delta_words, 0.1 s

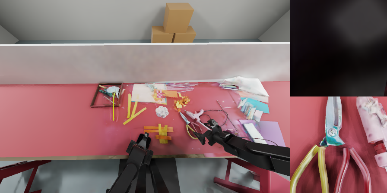R 355 557 74, -30 79 53, 86 -1 50, 100. L -29 619 -47, 2 100 2, 91 -1 -42, 98. Base. Camera 632, 0 87 49, 100 0 0

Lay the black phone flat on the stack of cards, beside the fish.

R open 1 L left 2 up 2 away 2 tipleft 1 close 33
